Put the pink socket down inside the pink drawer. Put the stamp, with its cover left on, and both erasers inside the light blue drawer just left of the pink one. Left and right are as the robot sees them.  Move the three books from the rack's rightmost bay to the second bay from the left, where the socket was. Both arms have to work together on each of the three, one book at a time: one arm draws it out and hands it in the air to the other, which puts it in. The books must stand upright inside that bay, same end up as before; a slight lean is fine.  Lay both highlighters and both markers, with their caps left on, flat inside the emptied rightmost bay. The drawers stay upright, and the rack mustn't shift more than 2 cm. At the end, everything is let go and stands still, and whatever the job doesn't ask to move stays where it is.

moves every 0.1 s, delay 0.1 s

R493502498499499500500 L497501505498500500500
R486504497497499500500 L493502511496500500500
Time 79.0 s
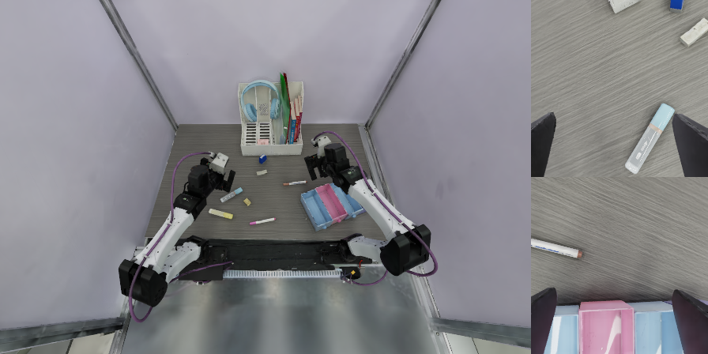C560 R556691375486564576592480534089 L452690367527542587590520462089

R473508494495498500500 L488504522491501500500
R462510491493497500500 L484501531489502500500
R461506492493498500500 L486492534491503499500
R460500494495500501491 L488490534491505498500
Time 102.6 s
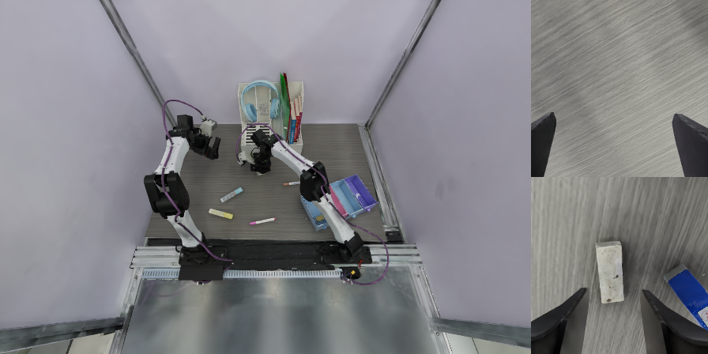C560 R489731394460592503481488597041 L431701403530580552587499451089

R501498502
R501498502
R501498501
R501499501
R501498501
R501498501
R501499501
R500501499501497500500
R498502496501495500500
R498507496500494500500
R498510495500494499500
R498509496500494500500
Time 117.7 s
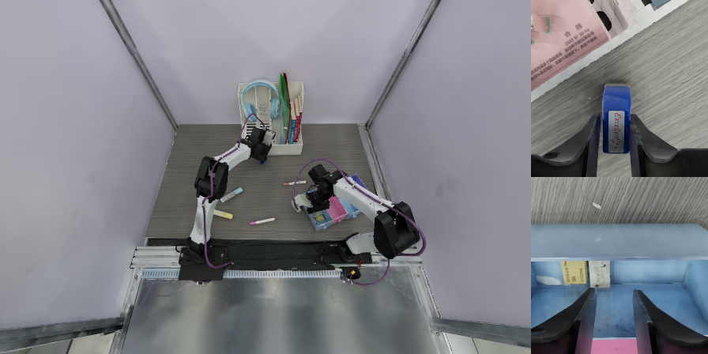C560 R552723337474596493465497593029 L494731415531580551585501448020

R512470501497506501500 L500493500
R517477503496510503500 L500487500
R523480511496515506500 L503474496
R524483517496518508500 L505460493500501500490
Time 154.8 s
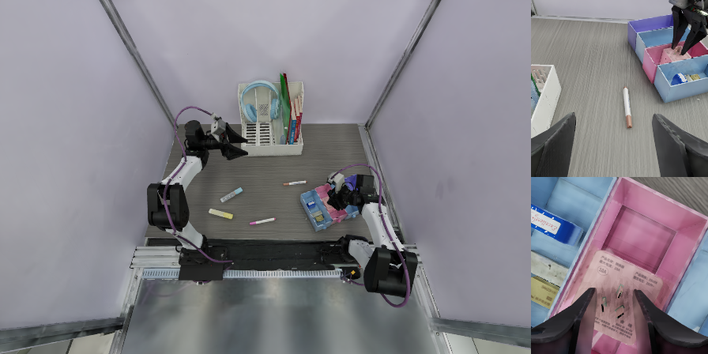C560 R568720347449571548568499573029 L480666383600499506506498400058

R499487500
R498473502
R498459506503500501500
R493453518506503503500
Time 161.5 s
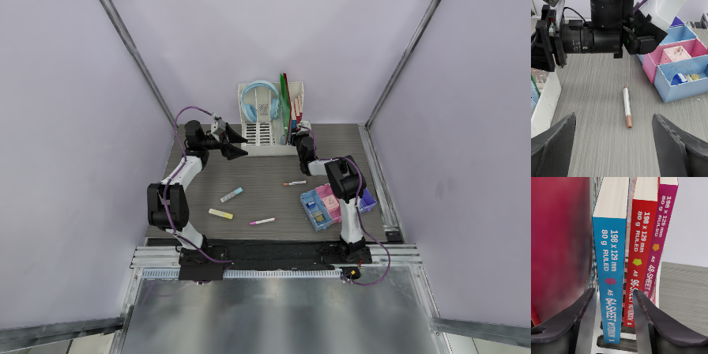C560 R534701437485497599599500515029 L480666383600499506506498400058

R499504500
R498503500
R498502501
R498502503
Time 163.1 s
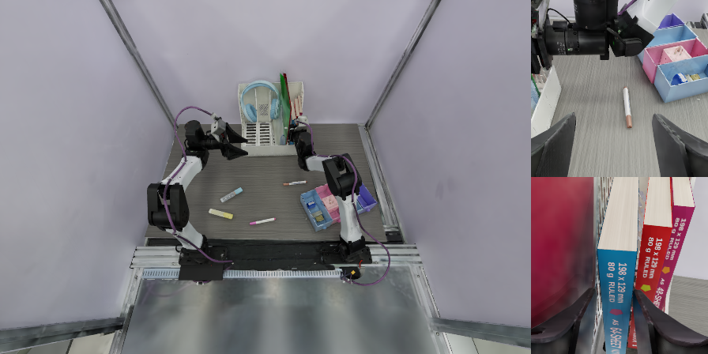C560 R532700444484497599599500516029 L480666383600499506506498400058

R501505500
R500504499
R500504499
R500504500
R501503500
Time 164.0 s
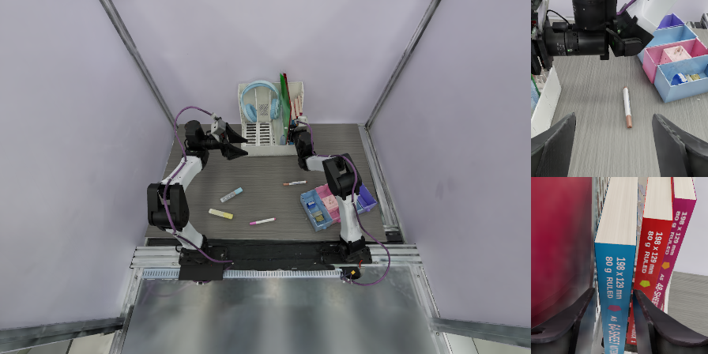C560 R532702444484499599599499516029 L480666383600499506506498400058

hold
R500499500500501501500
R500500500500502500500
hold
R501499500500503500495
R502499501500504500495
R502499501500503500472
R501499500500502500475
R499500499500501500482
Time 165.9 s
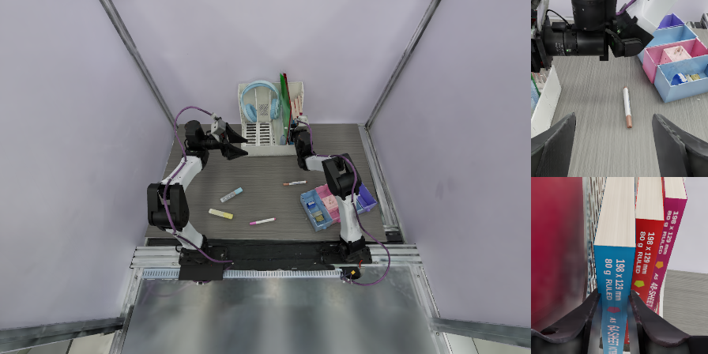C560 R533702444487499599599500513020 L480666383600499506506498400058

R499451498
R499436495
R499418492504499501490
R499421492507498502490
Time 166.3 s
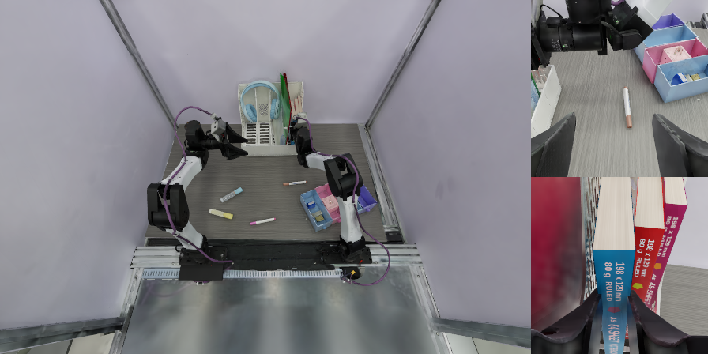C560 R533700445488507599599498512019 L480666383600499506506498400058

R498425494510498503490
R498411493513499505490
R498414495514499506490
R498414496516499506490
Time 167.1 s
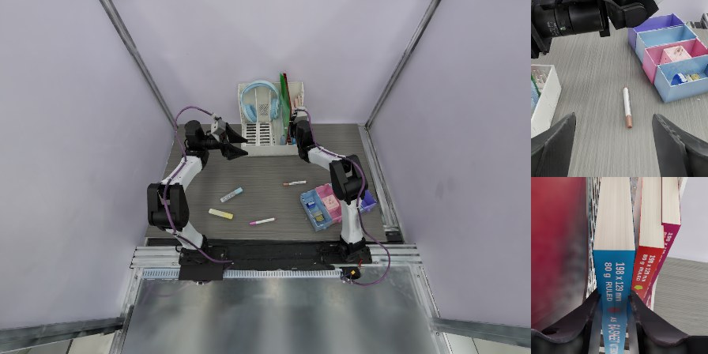C560 R533695443488516598599495513019 L480666383600499506506498400058

R499426498518499507490
R499419489516500506490
R499421480513501505490
R499441468509503503490
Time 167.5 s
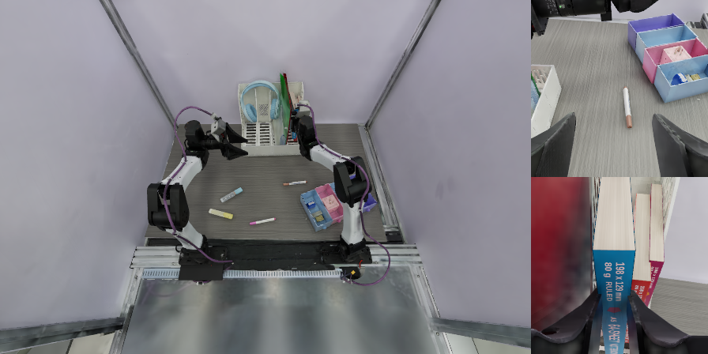C560 R533684442488508599599497512019 L480666383600499506506498400058

R500467460505505501490
R501495460500506499490
R503523460495506497490
R505535462494507496490
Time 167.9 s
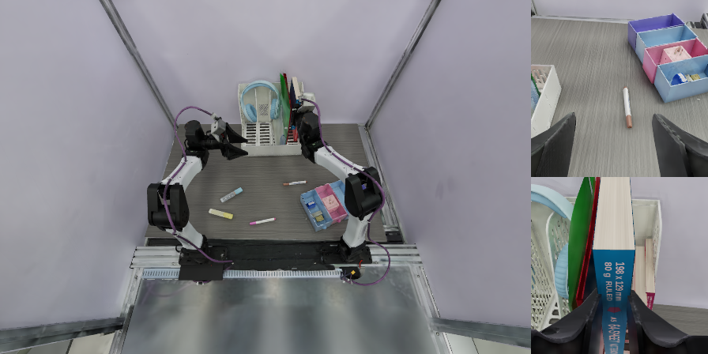C560 R531658429490493599600502510019 L480666383600499506506498400058

R506536459494507496490
R506527469496506497490
R505516467499504499490
R506511465501503500490
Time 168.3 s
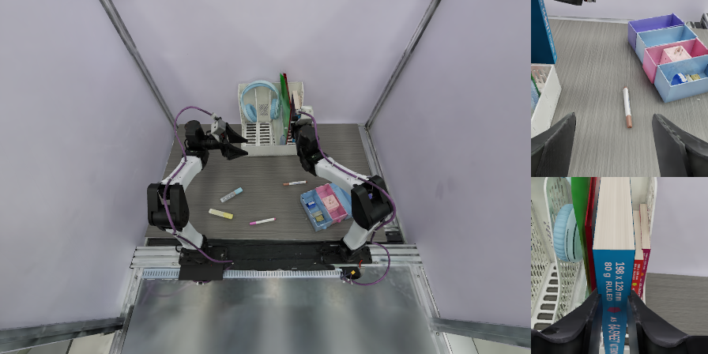C560 R531664417495499600600499505019 L480666383600499506506498400058

R506516458500503499490
R504519467498502498490
R502519468498501498490
R502522467498501497490
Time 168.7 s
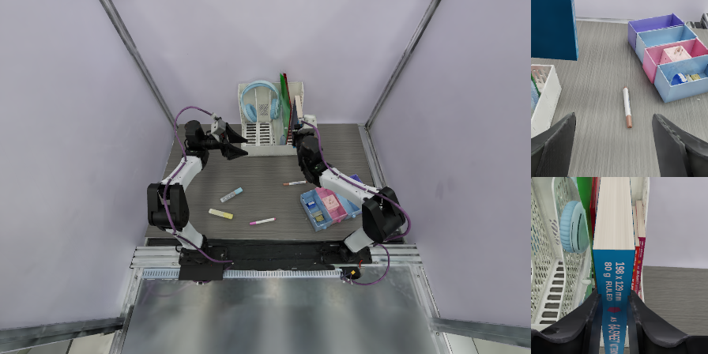C560 R532662405496496600600501504019 L480666383600499506506498400058

R503528461497501496490
R499527462496496496490
R498525467497491496490
R496524481497485496490
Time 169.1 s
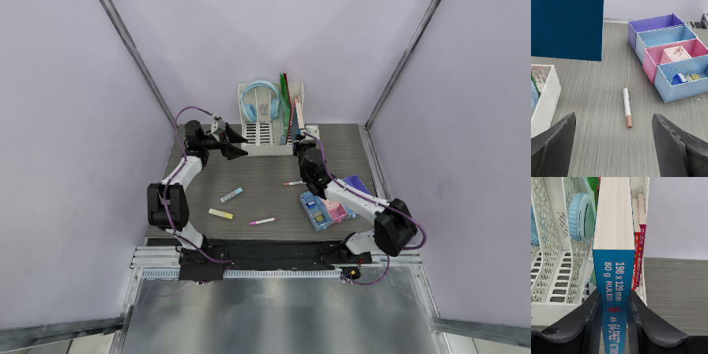C560 R532661392494494600600502506019 L480666383600499506506498400058

R492528491495480495490
R484532500494474493490
R481538504493471492490
R479543503492468492490
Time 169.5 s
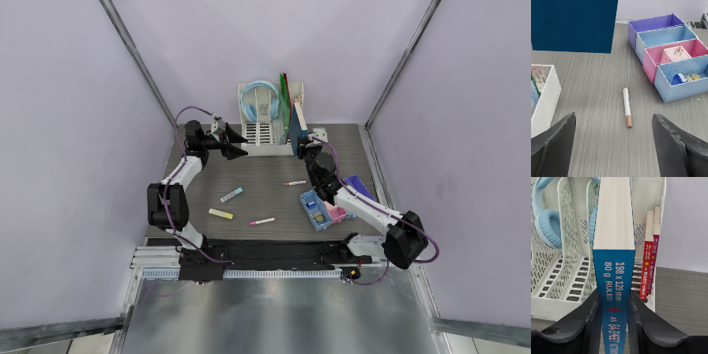C560 R533656387480490597598502520019 L480666383600499506506498400058

R477543500491467493490
R475540497491465494490
R475536495492465496490
R475533495492465497490
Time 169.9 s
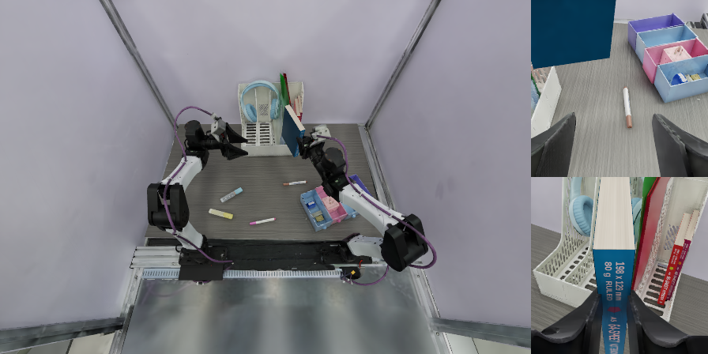C560 R531659388456493589590498544019 L480666383600499506506498400058

R476532495493465497490
R476532497492466497490
R477528499493466498490
R478521499494466499490
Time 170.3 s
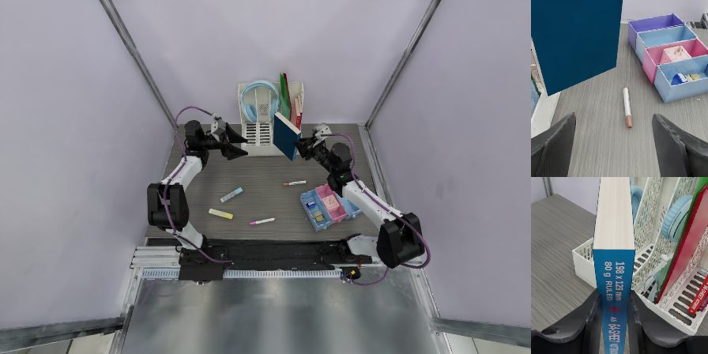C560 R527663387432497574574497567019 L480666383600499506506498400058

R481516498496466500490
R483515497496467500490
R484517496496467500490
R485520496495467499490
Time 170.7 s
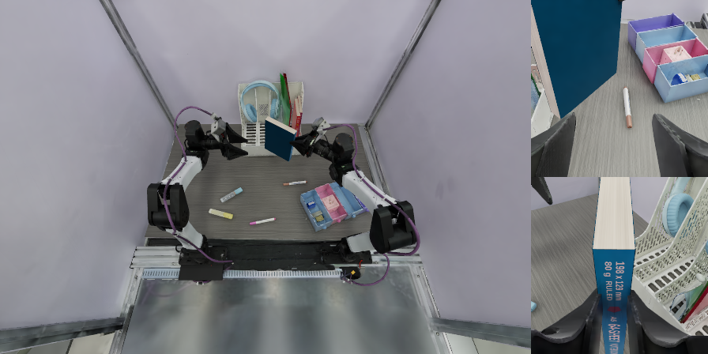C560 R524662387416497555555497584019 L480666383600499506506498400058

R487522497494468499490
R489525497493468498490
R491527497492469497490
R493528498491471497490
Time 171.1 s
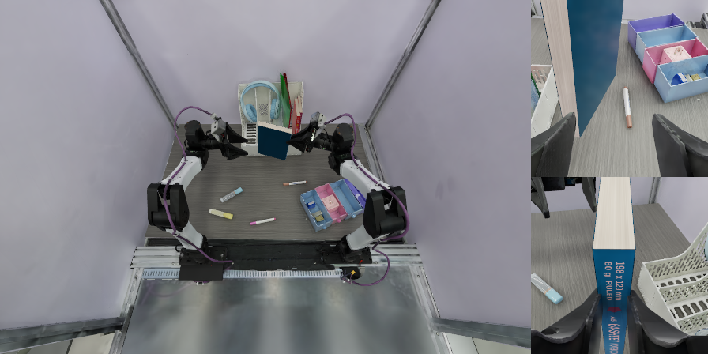C560 R519660385404495528528494596019 L480666383600499506506498400058

R495530498490473497490
R497532499488478497490
R500533501487483496490
R502533503486490496490
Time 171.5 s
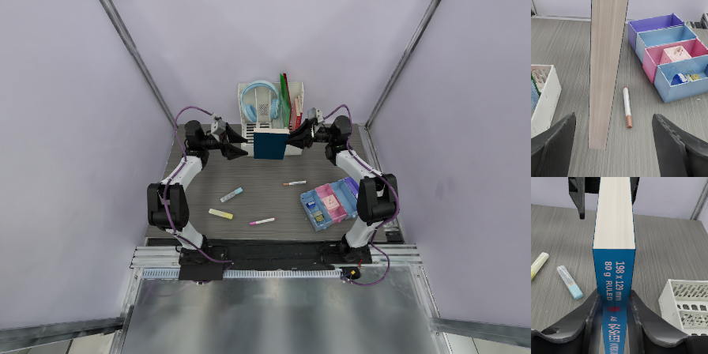C560 R516659383400496499500490599019 L480666383600499506506498400058

R503532506486495496490
R503533508485499497490
R503534511484500497490
R503534513484501497490
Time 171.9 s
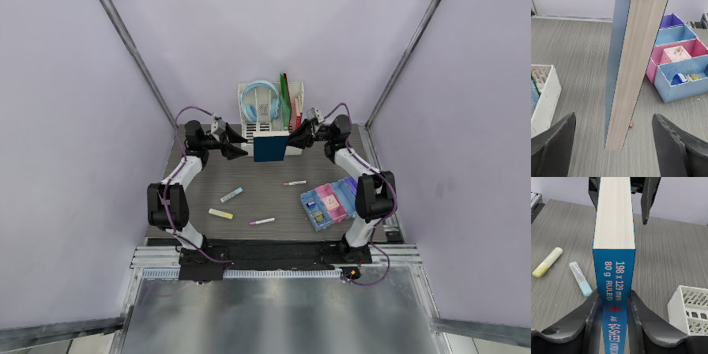C560 R516658381400497491492488599019 L480666383600499506506498400058

R503534512485502497490
R502527509487502498490
R501517504491501499490
R500509500495501499490
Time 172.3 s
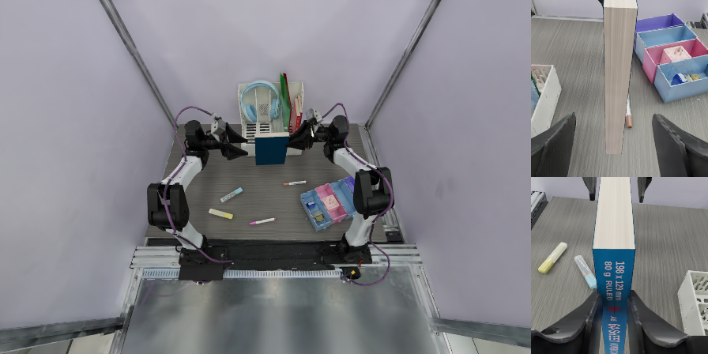C560 R517665384400498492493497600019 L480666383600499506506498400058

R499506500497501500490
R499503500
hold
hold
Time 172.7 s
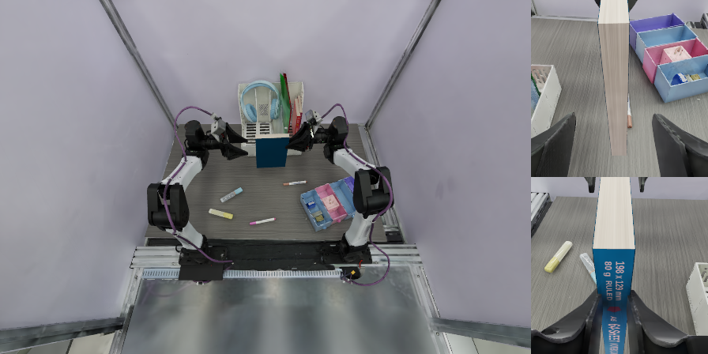C560 R518667385400499493493503600019 L480666383600499506506498400058

R499497501
R499498500
R499498500
hold
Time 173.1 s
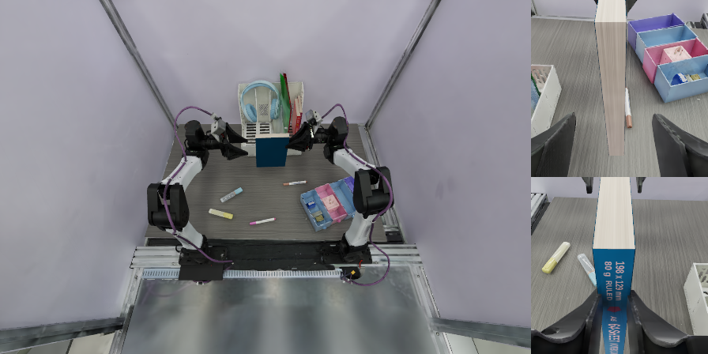C560 R518667385400498494494502600019 L480666383600499506506498400058

hold
hold
hold
L506499500500500500494
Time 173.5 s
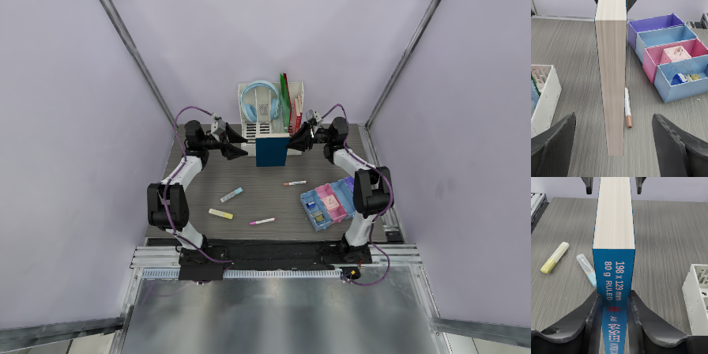C560 R518667385400498494494502600019 L480666383600499506506498400058

L511497501500500500494
L518496502499501500489
L524495503499501500493
L518495504499500500495
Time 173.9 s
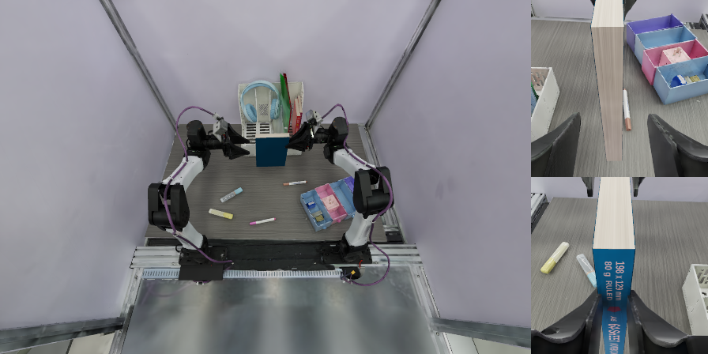C560 R518667385400498494494502600019 L482666383600499506506498400051

L517497505
L515499505
L514498505
L514499503
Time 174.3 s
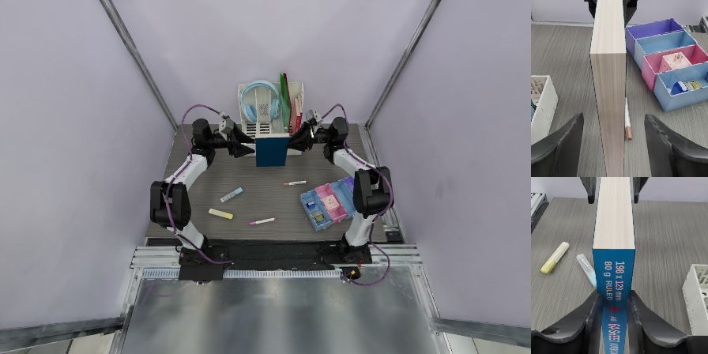C560 R518667385400498494494502600019 L488665383600499504504498400046

L512498503
L511498504
L512498503
L509498503
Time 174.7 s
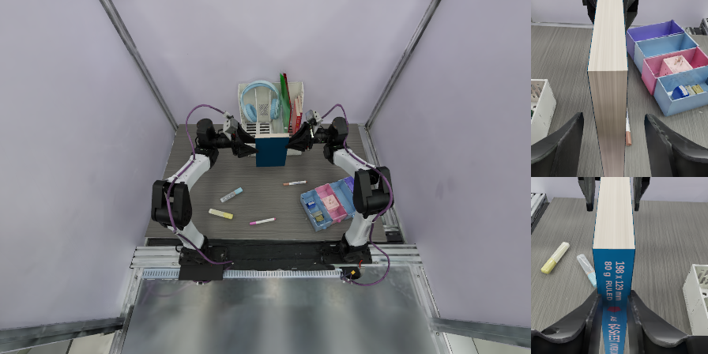C560 R518667385400498494494502600019 L491665384600500505505498400046

L509498503
L509498503
L507498503
L506498502
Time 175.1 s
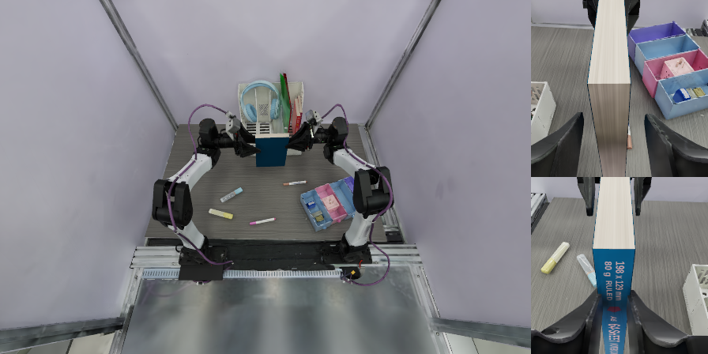C560 R518667385400498494494502600019 L493666384600500505505497400046

L503498502
L503497502
L503497502
L503497502
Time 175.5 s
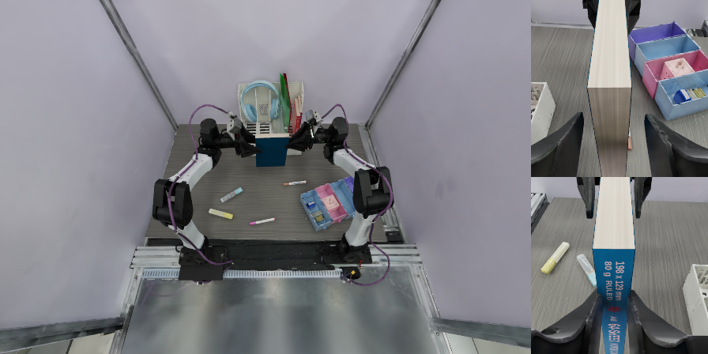C560 R518667385400498494494502600019 L494666384600500505505497400046

L502498501
hold
L500501500499500501460
L500501500500500501460
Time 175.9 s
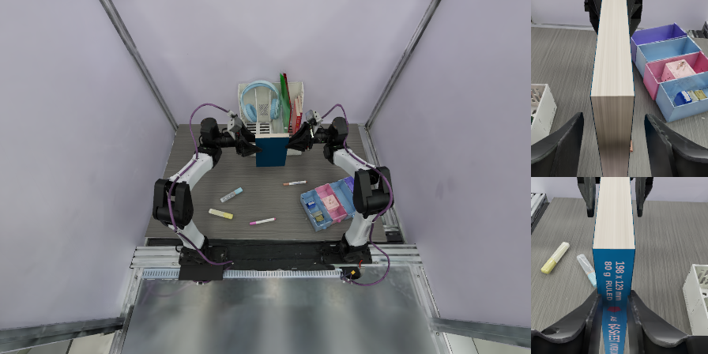C560 R518667385400498494494502600019 L495665384600500506506497400040

L500500500500500500467
L500500499500500500483
L500500499500501500482
L500500498500501500482
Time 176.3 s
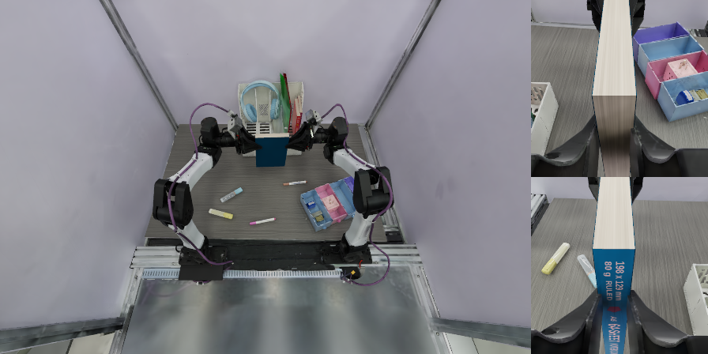C560 R518667385400498494494502600019 L495665385600500506506497400019

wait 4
R500500499501499500527
R500500499501500500527
R500500499501500500525
L500497500
L500494499503500499490
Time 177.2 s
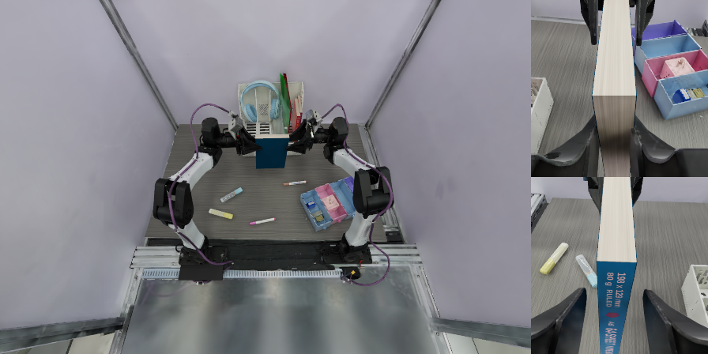C560 R518667385400498494494501600045 L495667385600501506506494400019

L500494499504500499490
L500494499504500499490
L500494499504500499490
L500494499503500499490
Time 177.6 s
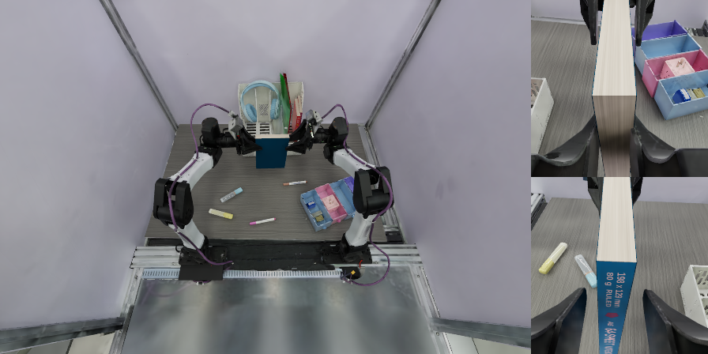C560 R518667385400498494494501600045 L495667385600501506506495400019

R505501499 L500496499
R510501499498501499500 L500497499
R522502501498505499500 L500498499
R534502502499508499500
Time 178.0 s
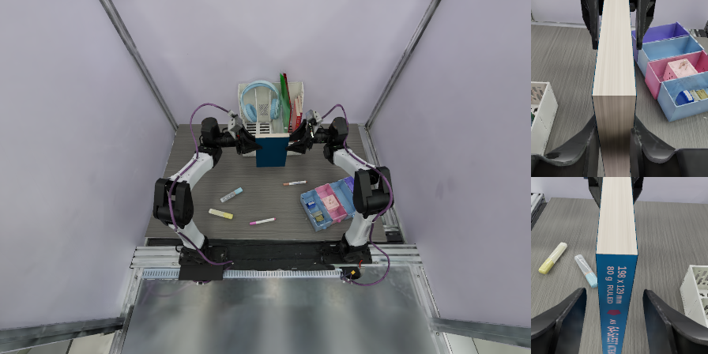C560 R518667385400498495495501600045 L495666385600500506506497400019

R542503502499514500500
R544504504499519500500
R535508506499522500500 L499499500500498500490
R528511512499525500500 L499499501500495500490
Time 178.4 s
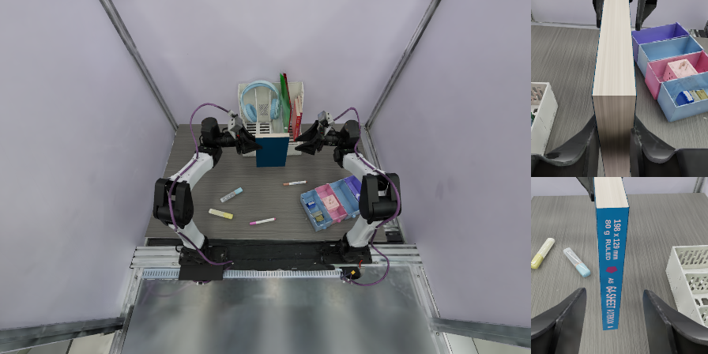C560 R529667386400498508508501600045 L495666385600500506506497400019

R519519519499527500500 L499498503500488500490
R515527526498529500500 L499496506501482500490
R512532531497530500500 L499492510502476500490
R510532533498530500500 L498490514503472499490
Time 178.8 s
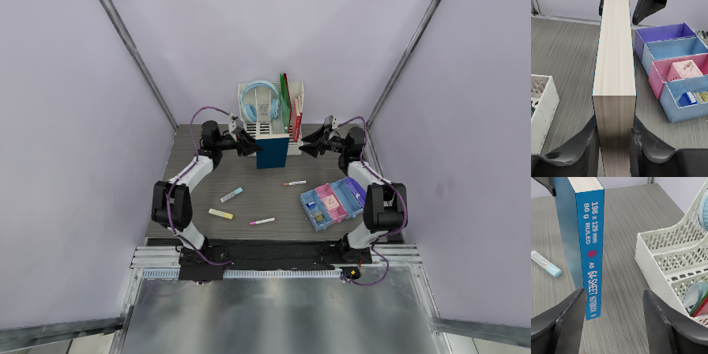C560 R534670389405498532532501595045 L495667384599501514514495401019

R507529532499529500500 L497491518503469499490
R507526532501529500500 L495494520502468499490
R509524533503530500493 L494493523503467499490
R510524535504530500493 L492491524503466499490
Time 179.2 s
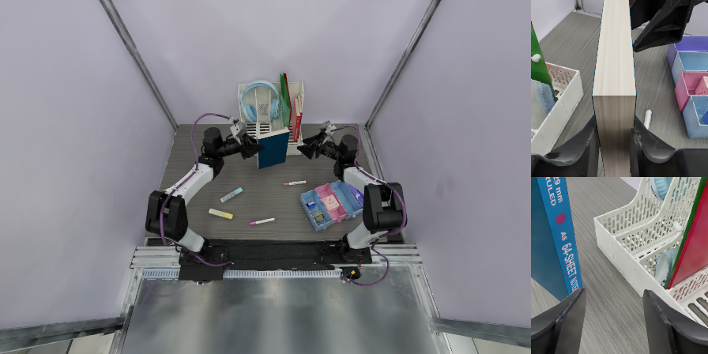C560 R535679397417501556556504583044 L496666386593502537537496407019

R510525536504531500493 L491489523504465499490
R511527537503531500500 L490488523504465499490
R511525536503531500500 L488488522504465499490
R512522536504531501500 L486488522504465499490
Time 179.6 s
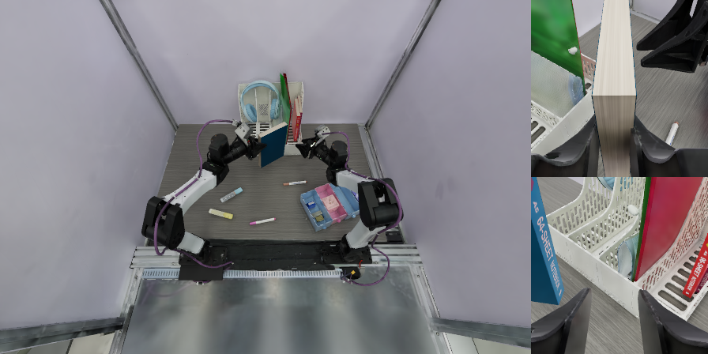C560 R535687405434502575575503566037 L497666389579503561561497421019

R513520536505531501495 L484488522504464499490
R513517537505531501495 L483487522505464499490
R513511538506531501500 L483484521506464499490
R513502541507531501500 L482482521506464499490
